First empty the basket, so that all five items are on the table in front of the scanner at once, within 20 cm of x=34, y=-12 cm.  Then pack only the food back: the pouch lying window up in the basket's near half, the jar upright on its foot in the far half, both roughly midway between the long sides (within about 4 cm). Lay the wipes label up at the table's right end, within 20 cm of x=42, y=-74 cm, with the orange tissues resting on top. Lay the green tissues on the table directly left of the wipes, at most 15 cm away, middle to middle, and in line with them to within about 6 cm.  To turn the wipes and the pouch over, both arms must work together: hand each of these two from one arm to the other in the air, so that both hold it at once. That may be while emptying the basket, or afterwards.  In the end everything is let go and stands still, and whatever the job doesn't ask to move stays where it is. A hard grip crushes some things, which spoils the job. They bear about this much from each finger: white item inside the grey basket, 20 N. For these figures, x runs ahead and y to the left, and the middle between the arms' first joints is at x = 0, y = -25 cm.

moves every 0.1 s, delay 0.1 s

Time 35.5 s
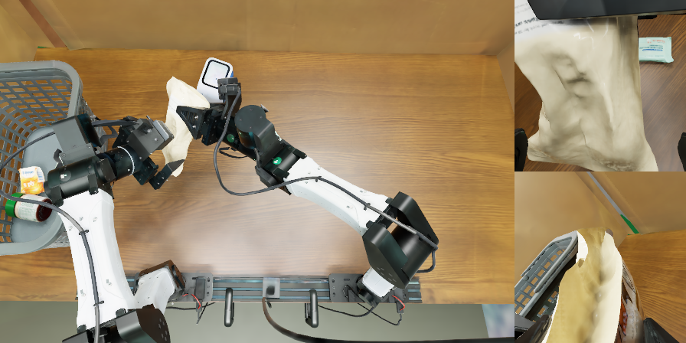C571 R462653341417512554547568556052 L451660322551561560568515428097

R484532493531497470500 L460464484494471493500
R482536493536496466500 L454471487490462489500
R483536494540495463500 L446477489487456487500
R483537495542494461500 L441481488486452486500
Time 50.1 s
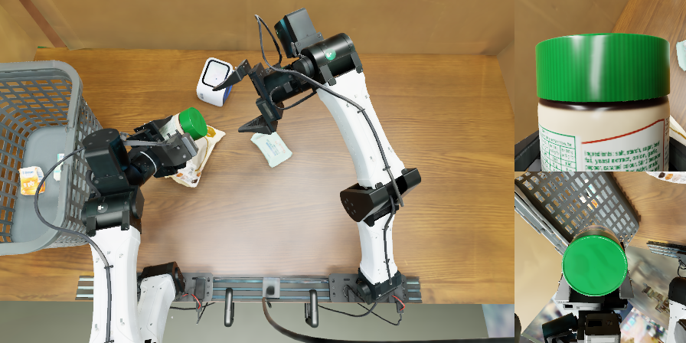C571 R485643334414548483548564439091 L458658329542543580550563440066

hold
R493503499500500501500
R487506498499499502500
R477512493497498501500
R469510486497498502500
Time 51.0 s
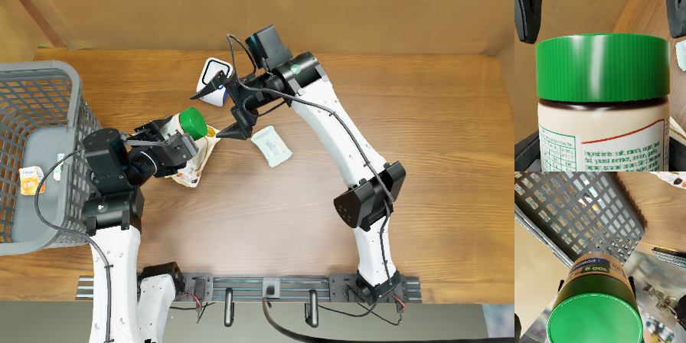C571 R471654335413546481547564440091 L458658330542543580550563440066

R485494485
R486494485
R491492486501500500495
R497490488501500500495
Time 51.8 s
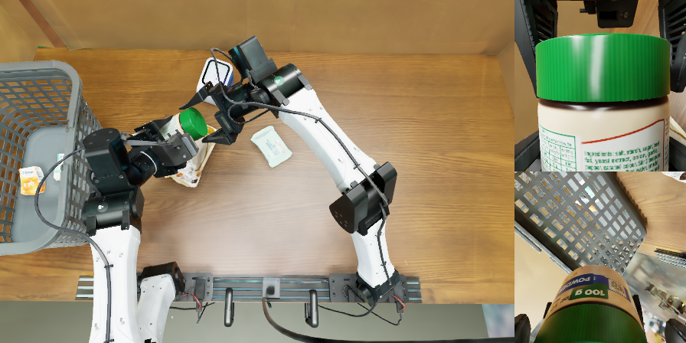C571 R465657333414547481547562438078 L458658330542543580550563440066

R500486492502499502490
R500490493502499502490
R499495495501499501490
R499498495500499500490
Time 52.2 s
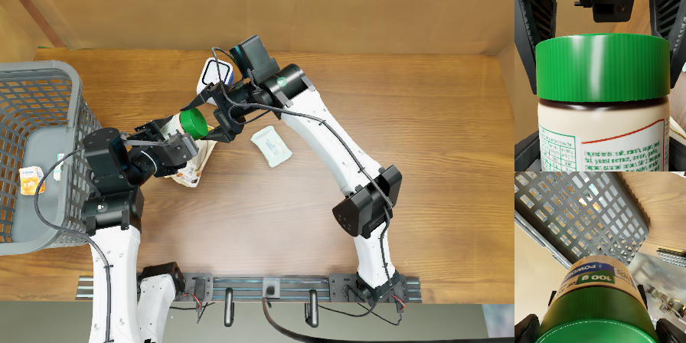C571 R465654332413546482547564439068 L459657330543543580549563440066

R498498496500498501495 L498502500
R498498496500498501495 L498502500
R498498496500498501495 L498502500
R498498496500499501505 L499501500
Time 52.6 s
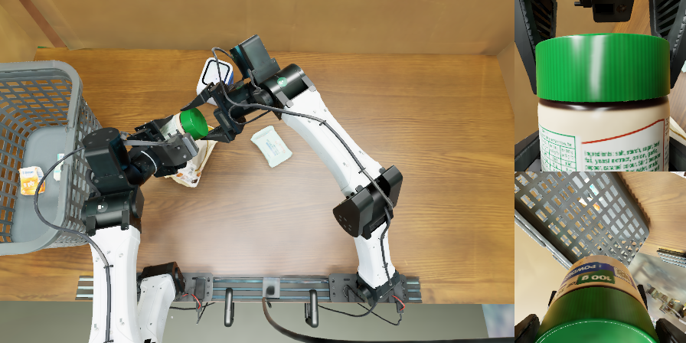C571 R465654332413547483546564439068 L459657329543543580549563440066

R499498496 L499501500
R499499496 L499501500
R499499497
R499499497
R499499497
R499499497
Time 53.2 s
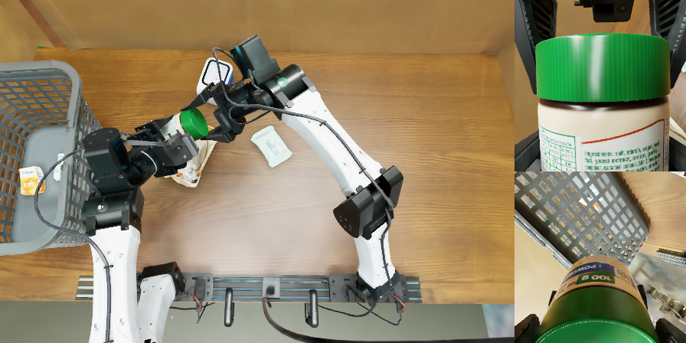C571 R465654332413546483546564439068 L459657329543543580549563440066

R499499497
R499499497
R498499497
R499499498 L499502500
R499499498 L499502500
R499499498 L499502500
R499499498
R499499498
R499499498
R499499498
R499499498 L500502500500500499514
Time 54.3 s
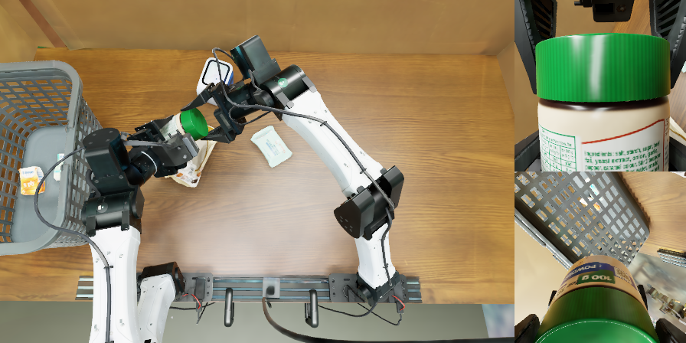C571 R465654332413546483546564439068 L459657329543543580549563440066

R499499498 L500502500500500499510
L501502500500501500519
R506501511 L503502499500503501512
R507502514501504499500 L500499492501504502507
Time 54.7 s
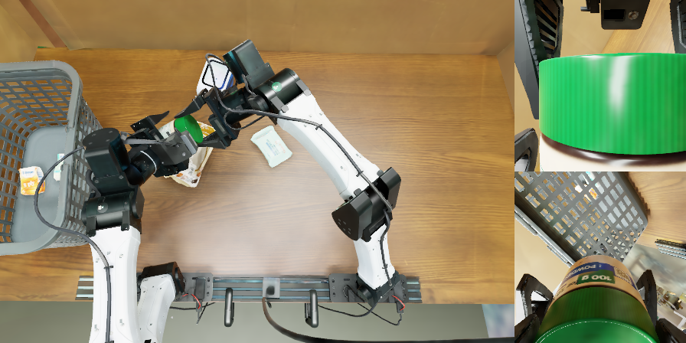C571 R462653327413545478548564440068 L458657330541543581552562441086

R507502514502504499500 L497495485501504502500
R505502512502503499500 L491486470501504501500
R505502511501503498500 L487476460502504501500
R503502508501502499500 L478466460500500496500
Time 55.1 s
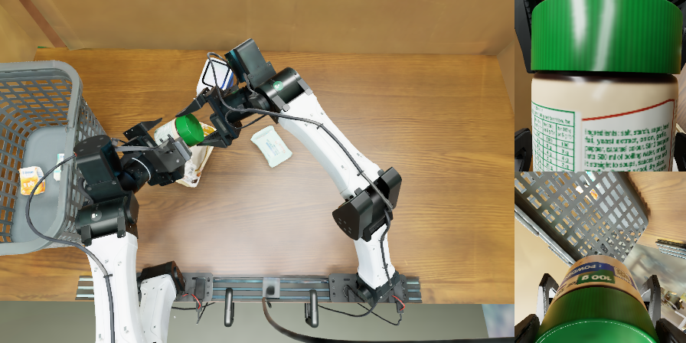C571 R463653328413545479548563439068 L453658324538547580555558439090

R500500506 L472461465497495491500
R498499504 L459465477492489484500
R498499503 L448468487490484480500
R498505499505497498500 L436476497488481478500
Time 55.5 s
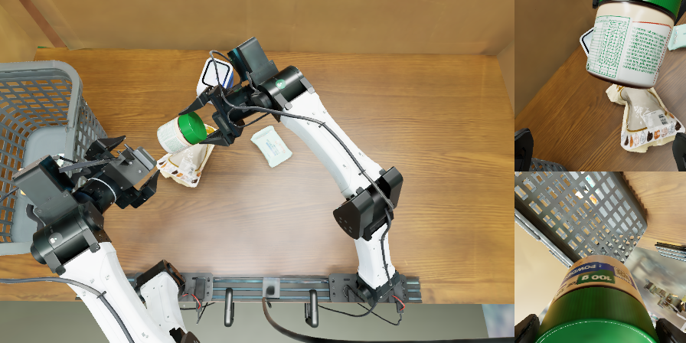C571 R464653329413546480547563439068 L439650311531553579573540445090

R499513494508494496500 L431479501489480479500
R499528485516487492500 L428483504489480480495
R499542479522482489500 L427485504489479481495
R496551471530473486500 L425492505488478482494
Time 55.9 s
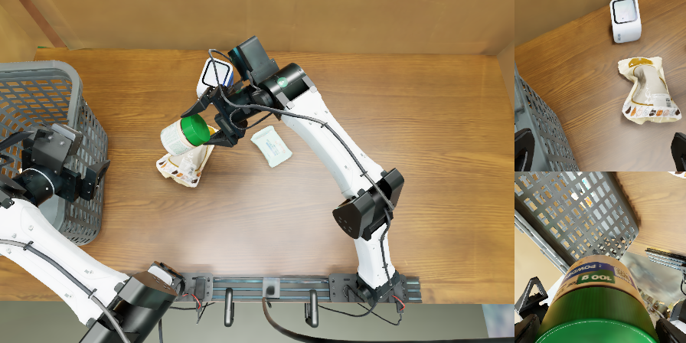C571 R466655327417552480554566448068 L414646312525562575592508463087

R496557466535467484500 L424499505486476483500
R497560467537462483500 L427509506485477485495
R500559470537460482500 L431518506483477487500
R502558473536459481500 L442532506481481491500
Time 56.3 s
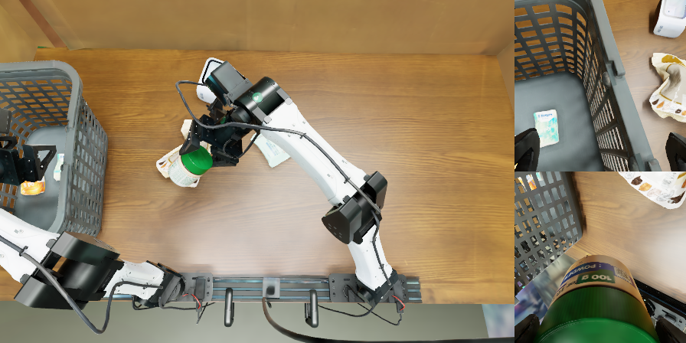C571 R465669314435572474576565490068 L388647316517570569598488487080

R503557476535458480500 L450543507479484495500
R503555478534456480500 L462558508476489499500
R504555480532456480500 L469567512474493502500
R503553486531455480500 L478574514473498505500
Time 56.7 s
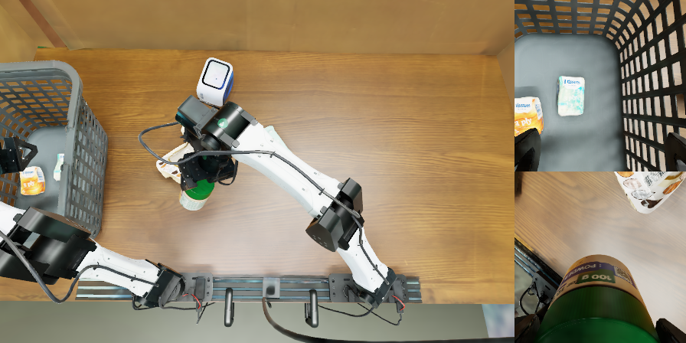C571 R465685303464591480576541550068 L370664320509586551598485509079

R504552489530455480500 L484581512472500505500
R503552496527460482500 L490579507473501504500
R503550501524465484500 L493573504475502504500
R508549503516477486500 L495555501481503504500
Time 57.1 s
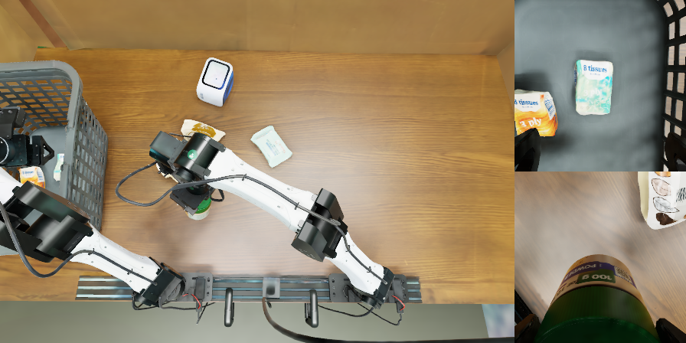C571 R462695299480598493554517582068 L366685325503595530599493511079

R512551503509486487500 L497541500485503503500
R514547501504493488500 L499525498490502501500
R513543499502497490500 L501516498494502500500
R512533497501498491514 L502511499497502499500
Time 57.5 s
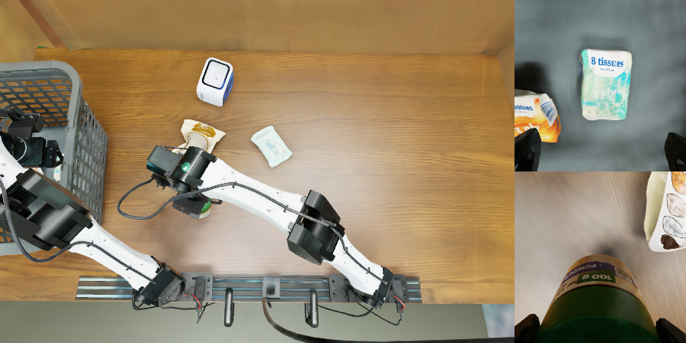C571 R462705301484599500541507591068 L364696325499599517599499511079

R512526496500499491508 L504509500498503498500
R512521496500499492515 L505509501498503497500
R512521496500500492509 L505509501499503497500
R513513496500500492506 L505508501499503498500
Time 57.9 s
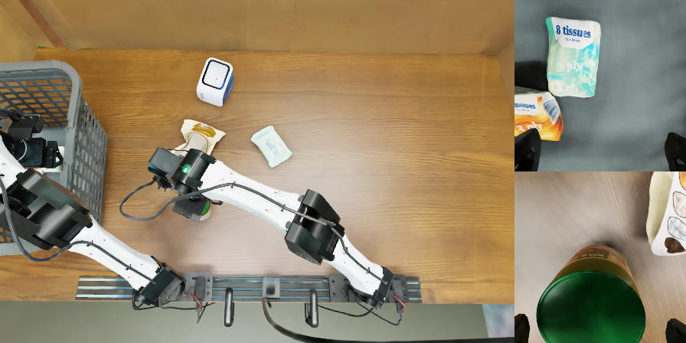C571 R462707301485599500540506591083 L364696325498599515599500511079

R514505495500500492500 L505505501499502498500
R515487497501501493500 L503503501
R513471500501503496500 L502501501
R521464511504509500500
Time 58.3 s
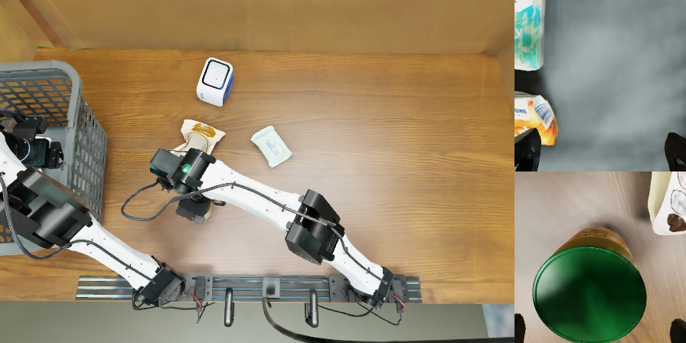C571 R466705300491600499541505591086 L365698325500599514600499510079

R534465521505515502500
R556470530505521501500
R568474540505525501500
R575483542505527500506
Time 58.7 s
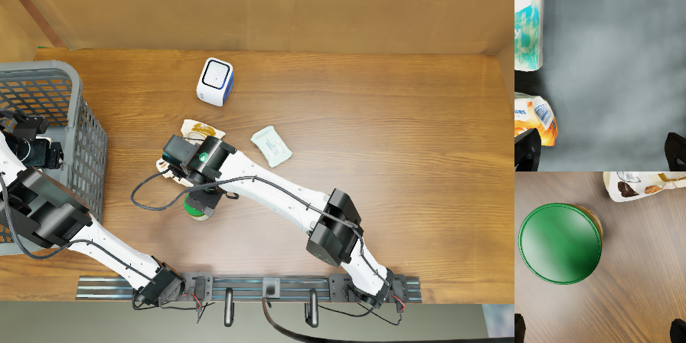C571 R477695305488599503551504586086 L365698325500599514600499509079

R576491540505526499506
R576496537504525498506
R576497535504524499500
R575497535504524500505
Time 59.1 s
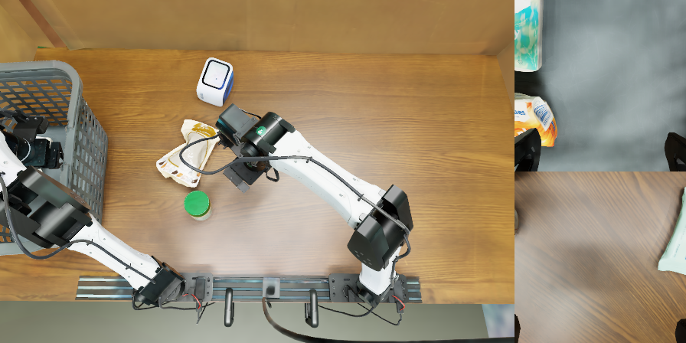C571 R500691319488599511572501570093 L365698325500599514600499509079

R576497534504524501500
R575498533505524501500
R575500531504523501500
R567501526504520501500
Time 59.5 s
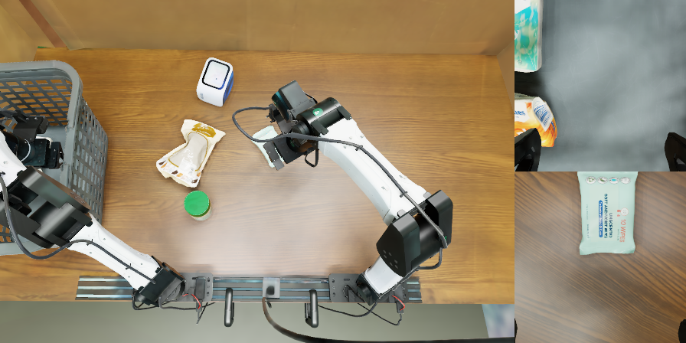C571 R527689334488597521589501545096 L365698325500599514600499509079

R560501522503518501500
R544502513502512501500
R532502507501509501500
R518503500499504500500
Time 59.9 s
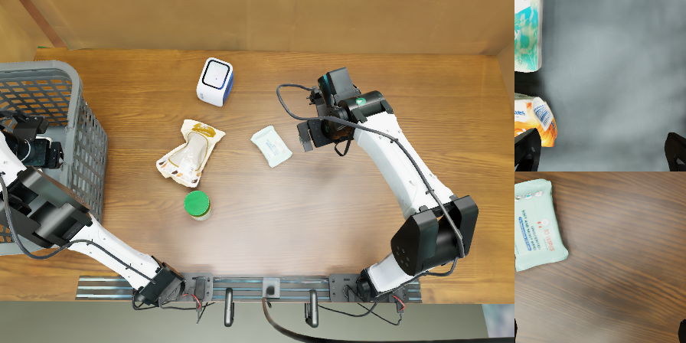C571 R543688342491596528596501530096 L365698325500599514600499509079

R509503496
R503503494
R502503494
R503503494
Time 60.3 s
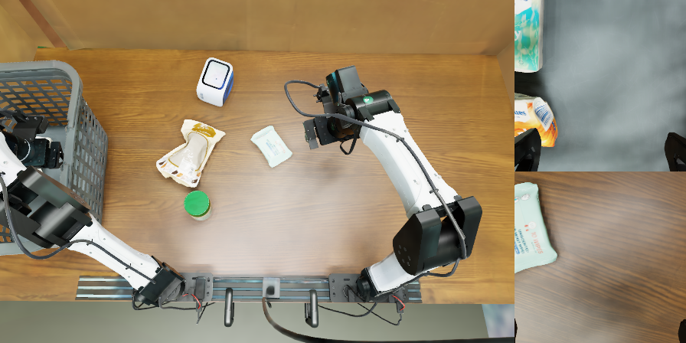C571 R545688343491596528596501528096 L365698325500599515600499509079

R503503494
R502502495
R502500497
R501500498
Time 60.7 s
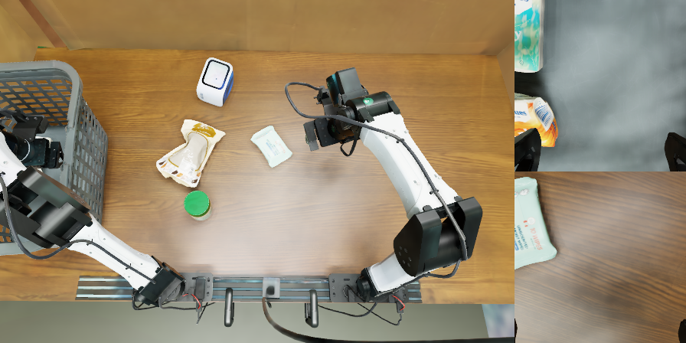C571 R546689341491596527596501528096 L365698326500599515600499509079

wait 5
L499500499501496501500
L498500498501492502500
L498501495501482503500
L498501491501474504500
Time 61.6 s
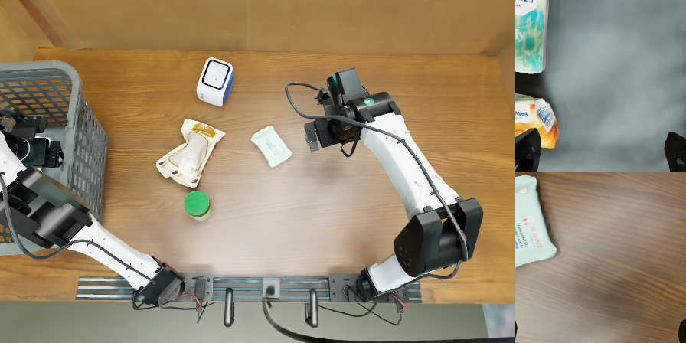C571 R546689341491596527596501528096 L364699326499599515599499513079

L497496487502464507500
L495490486503457509500
L494489484504452510507
L494492483505450509507
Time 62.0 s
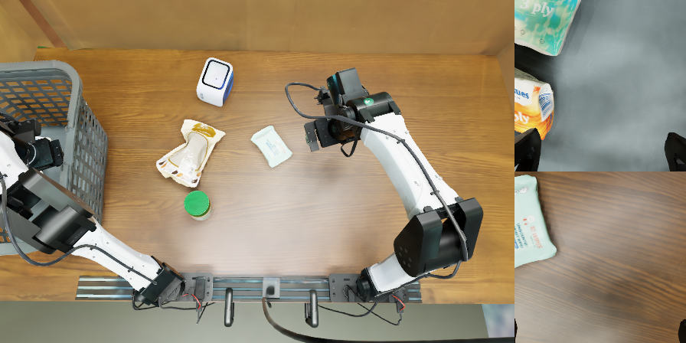C571 R546689341491596527596501528096 L363701324488598517590503544081

L494494481506448509511
L494495480507447509508
L494494480509447510508
L493494480511447511504
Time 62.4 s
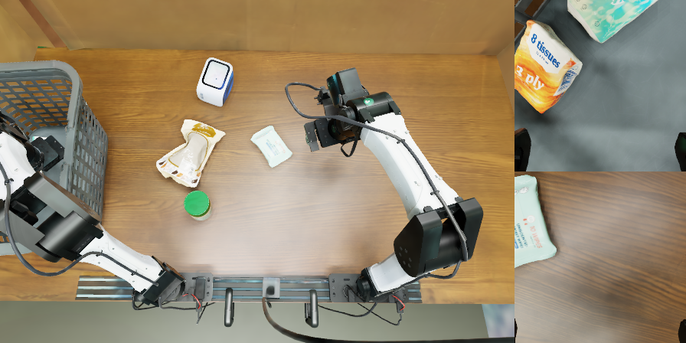C571 R546689341491596527596501528096 L361702321472595513554504584095

L494494480511451510500
L495494480511455509500
L496493482509465508500
L496492485507472508500
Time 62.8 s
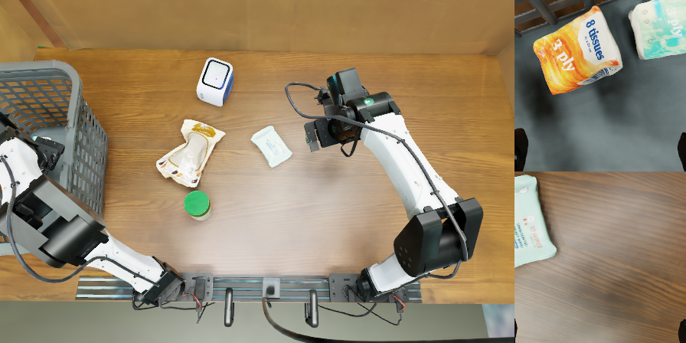C571 R546689341491596527596501528096 L360702319462592509518498598096

L498491488504482506500
L499492490502489505500
L499492491500493505500
L500492491499495504500
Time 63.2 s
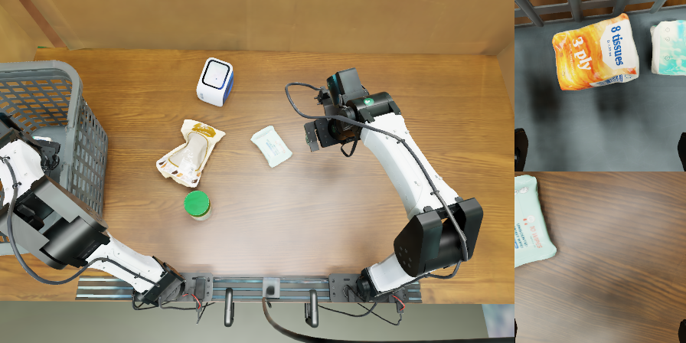C571 R546689341491596527596501528096 L360703317458591507501493600096

L500492492499497504500
L500492492499497504500
L500493493499498504500
L499496496
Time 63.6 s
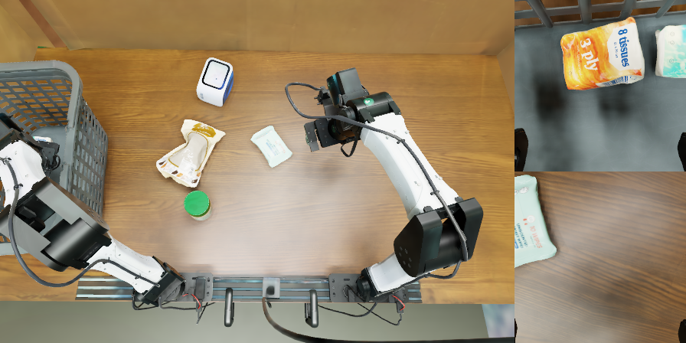C571 R546689341491596527596501528096 L360701316456590505499494600096

L499499498
hold
hold
hold
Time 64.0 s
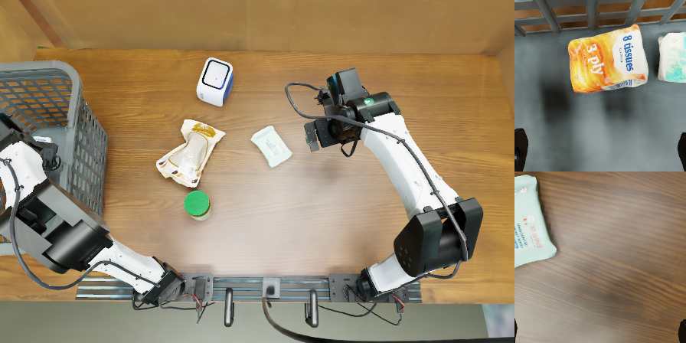C571 R546689341491596527596501528096 L359700315454589504498494600096

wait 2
L496507500501499501500
L492513501501497502500
L487522499500495502500
L483532498499494502500
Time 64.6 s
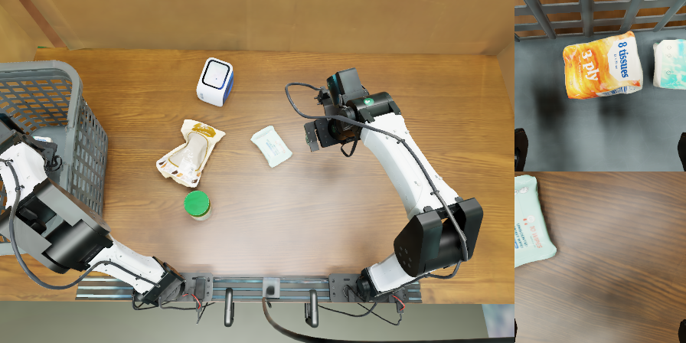C571 R546689341491596527596501528096 L357701317451587507498491600096

L485538496498495499500
L491539493496496496500
L492532493497497496500
L490527492497498498500
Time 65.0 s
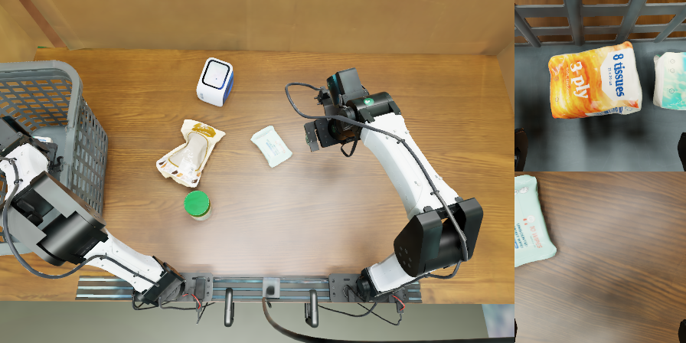C571 R546689341491596527596501528096 L354707319449586506495490599096

L489527492497498498500
L490530491497498497500
L491531491496499496500
L491529491496499496500
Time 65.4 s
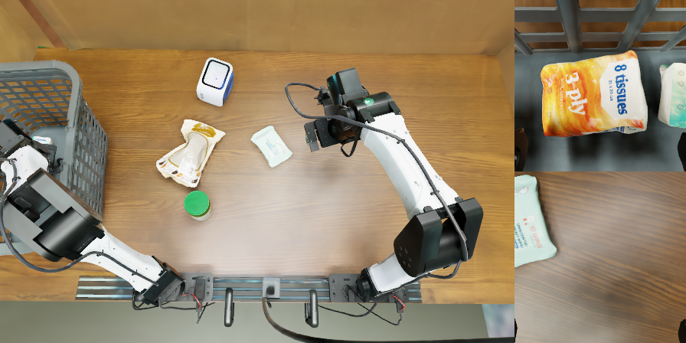C571 R546689341491596527596501528096 L351711319448585506494489599096

L493523493497500497495
L494517495498500498495
L496513496498500498490
L497514496497500497490
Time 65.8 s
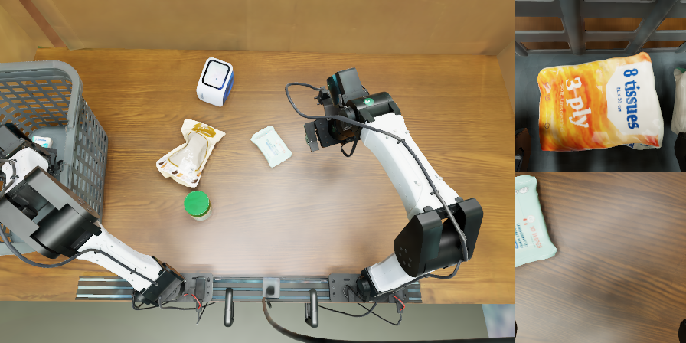C571 R546689341491596527596501528096 L350714318448585505493490599090

L497514497497500497490
L497513497497500497490
L497512497498500497490
L496511498498500498490
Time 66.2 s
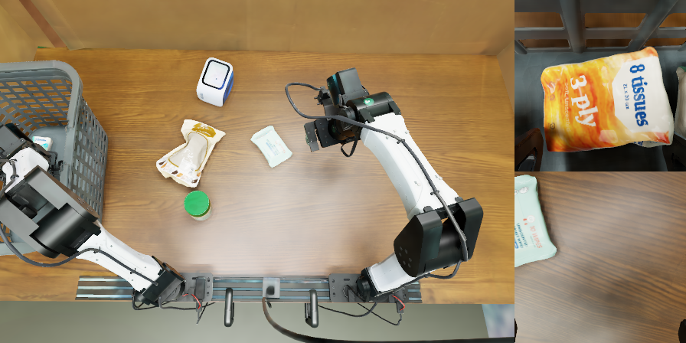C571 R546689341491596527596501528096 L350715318448586505493490599075

L497504498498500498490
L498498498498500498490
L500486498498500498490
L501476498499500499490
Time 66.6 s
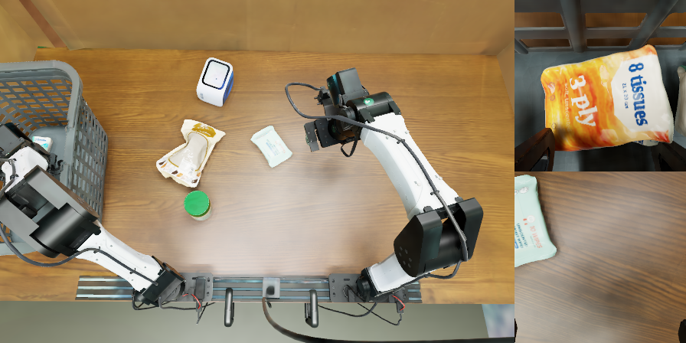C571 R546689341491596527596501528096 L350715318450586504493492599060

L501471500500500500490
L500466501502500502490
L496469503503500503490
L494475503503499504490
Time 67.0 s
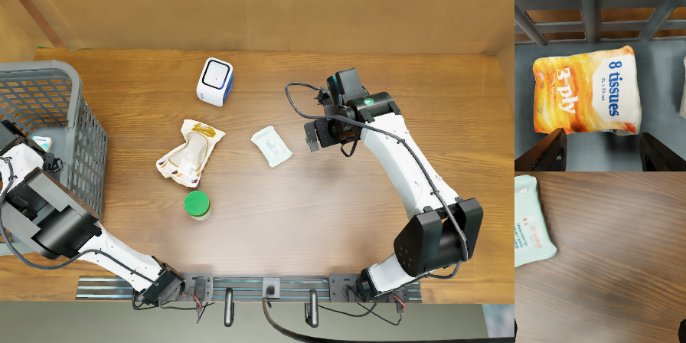C571 R546689341491596527596501528096 L352711316453588501493495600045

L494482503503499503490
L496486502502499502490
L496486502502499502490
L495486502502499502490
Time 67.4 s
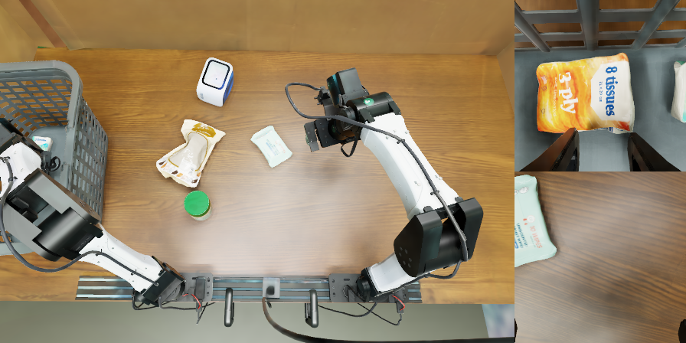C571 R546689341491596527596501528096 L352709316452588501493494600030

L496487502502500502490
L497491501502500502490
L499495500501500501490
L500499500500500500492
